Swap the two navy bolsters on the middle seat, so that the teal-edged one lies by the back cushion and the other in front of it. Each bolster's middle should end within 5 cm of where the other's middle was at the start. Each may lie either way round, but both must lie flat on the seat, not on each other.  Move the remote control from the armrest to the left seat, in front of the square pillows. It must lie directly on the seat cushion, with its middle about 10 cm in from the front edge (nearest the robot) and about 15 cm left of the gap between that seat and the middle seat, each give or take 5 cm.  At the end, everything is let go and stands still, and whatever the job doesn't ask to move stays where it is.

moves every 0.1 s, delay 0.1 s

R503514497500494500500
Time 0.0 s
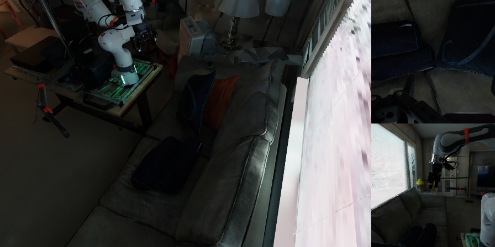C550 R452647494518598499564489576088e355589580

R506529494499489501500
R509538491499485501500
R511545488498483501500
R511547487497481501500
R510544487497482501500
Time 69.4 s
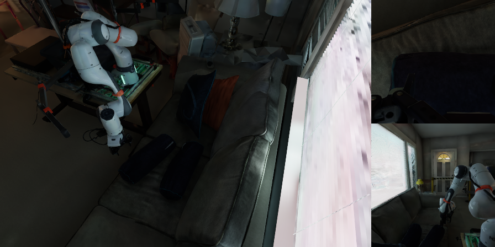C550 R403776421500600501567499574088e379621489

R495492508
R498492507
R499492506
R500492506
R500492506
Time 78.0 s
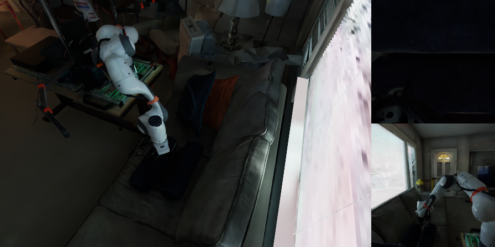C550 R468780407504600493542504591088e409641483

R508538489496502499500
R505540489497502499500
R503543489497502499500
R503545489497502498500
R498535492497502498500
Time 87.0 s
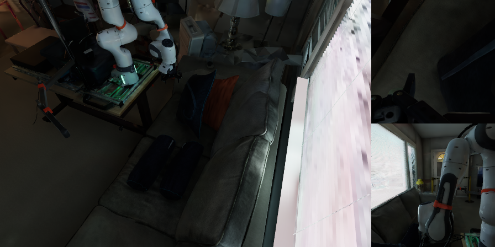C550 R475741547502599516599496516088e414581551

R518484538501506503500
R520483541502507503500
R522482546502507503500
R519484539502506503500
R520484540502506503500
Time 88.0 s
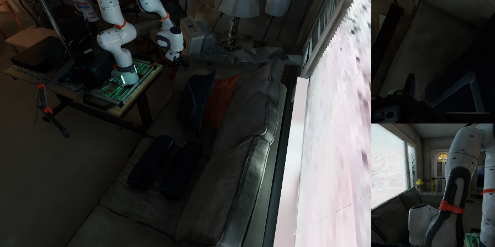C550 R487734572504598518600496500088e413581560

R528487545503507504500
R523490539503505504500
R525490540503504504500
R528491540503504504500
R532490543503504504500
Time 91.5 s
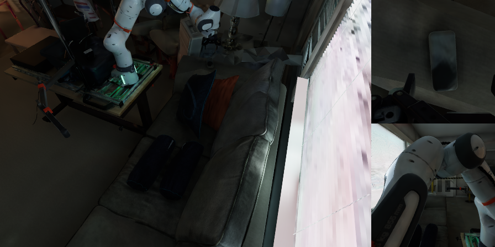C550 R549722627504597523600498492088e452605563

R502500501498502503500
R502500501498502503500
R501500501498502503500
R502499501498502502500
R501500501
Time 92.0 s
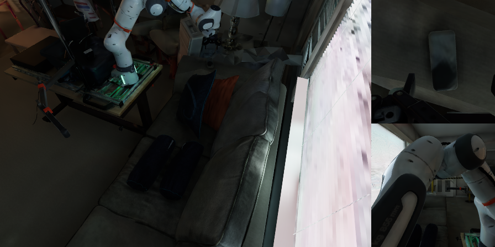C550 R549722627502598521600499491088e453606564

hold
hold
R500501498
hold
hold
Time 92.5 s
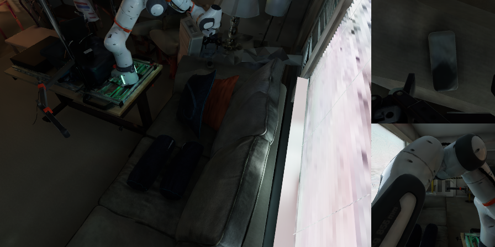C550 R550722627502598520600500490088e453606565

hold
hold
R499514501500497500500
R497529501500494500500
R497533502501494500500
R498542503501492499500
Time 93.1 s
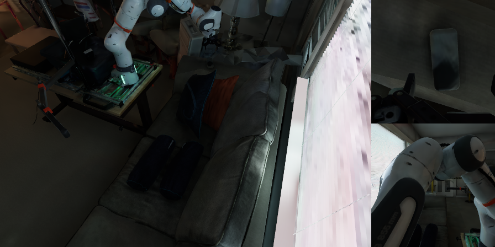C550 R549726627501598519600501492088e454608565

R501545504502491498500
R503539504502491498500
R504538505502494498500
R506534505502496497500
R507526505502497497500
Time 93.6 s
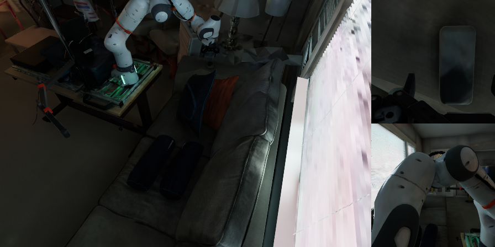C550 R547741627497598519600503499088e460615565

R506523505502497497500
R506519504502498497500
R506517503502498497500
R506515503502498497500
R506512503502498497500
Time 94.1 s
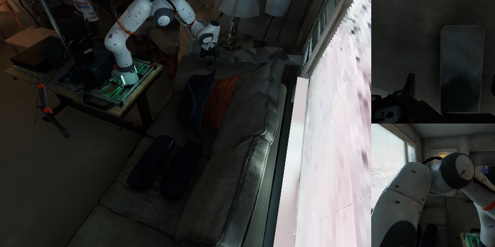C550 R547749627497598519600503500088e463620565

R506510503502498497500
R506510503502498497500
R506510503501498497500
R505511503501498497500e503506506
R505509503501498497500
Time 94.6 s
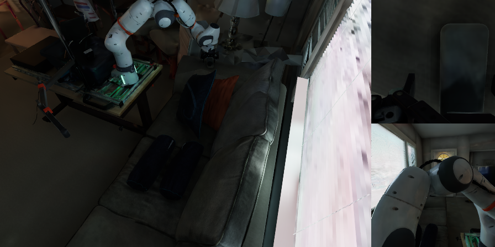C550 R547753627498598519600503500088e464622566

R505505504502498497460
R505502504502498497460
R505500504503498497460
R504500503502498498460
R503500503502498498460
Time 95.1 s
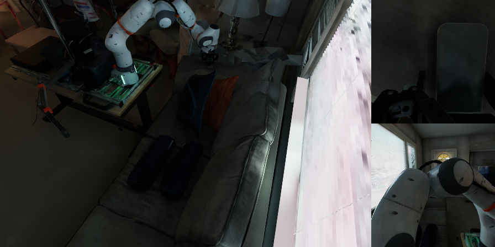C550 R548754627499598518600501501062e464623567

R502501503502499499460
R501501503502500499460
R500501502502500499460
R499501502501500500460
R498501501
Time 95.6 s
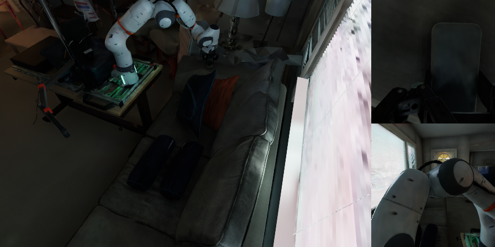C550 R549754628500598520600500502053e464623567

R498502500
R498501500
R498501500
R498501500
R498501500
R498501500
R498501500
R498501500
R498501500
R498501500
R498501500
R498501500
R498501500
R498501500
R498501500
R498501500
R498482500
R498462500
R491445496
R487429490
R475432480499494500490
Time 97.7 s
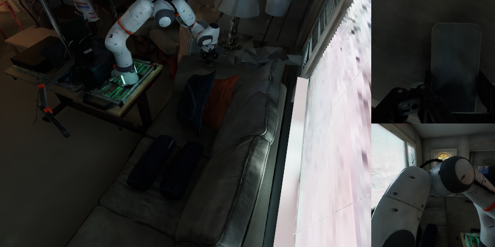C550 R548750630499598522600500502053e463620566

R465442471498488500490
R461456468498484500490
R457470466498483500490
R455479467499483500490
R454483467499484499490
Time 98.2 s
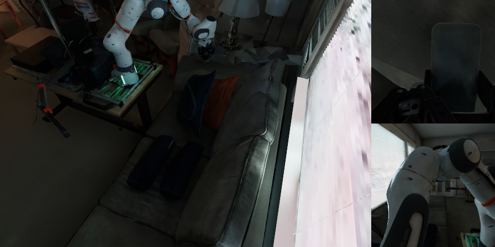C550 R536738623496598521599501516053e454607561

R466483474499488498490e471470491
R468483475499488497490
R468482475500486496490
R465482473500485496490
R473482476500488496490
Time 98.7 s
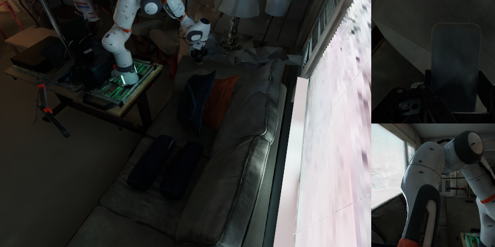C550 R521739615490597520594503533053e448600557

R473483473499488496490
R471484472499487496490
R468486470499485496490
R476485474499488496490
R476486472499487496490
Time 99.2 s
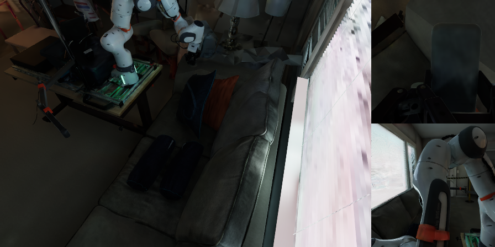C550 R508739606487597519588503547053e441595553

R476487470499486495490
R473489466499484495490
R480489470498487495490
R481490467498488495490
R481490465498488495490
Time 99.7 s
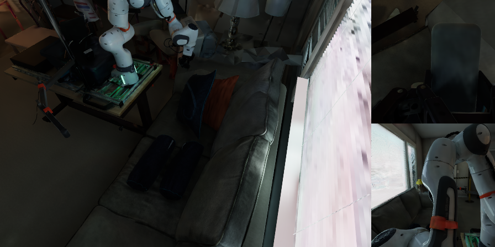C550 R496740597484597518579502561053e434591551

R479492462498487496490
R485491467498490496490
R486493465498491496490e474486510
R487494462498491495490e475486510
R485495457498490495490
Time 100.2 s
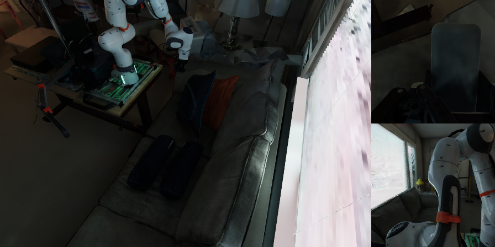C550 R486742587482597517571501570053e429588549

R490494462497492495490
R491496459497492496490
R492497457497492496490
R492499452497491496490
R496498459497492496490
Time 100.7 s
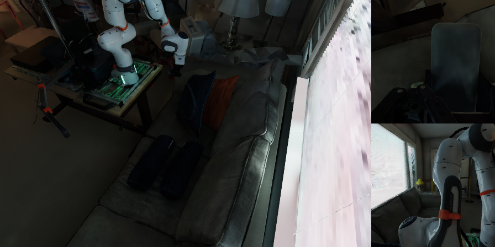C550 R478744575481597516565500576053e425586549

R496499457497491496490
R495500455497490496490
R494501449497489496490
R497499456497491496490
R496500455497491496490
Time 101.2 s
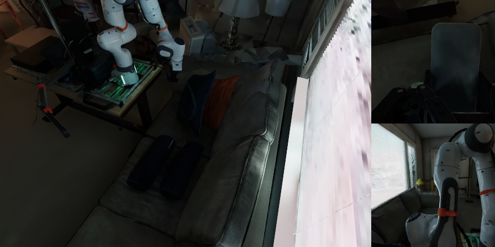C550 R472747561480597515558499581053e423586545

R496501455497490496490
R493503451497489496490
R497502458497491497490
R496504457497491497490
R496506456498491497490
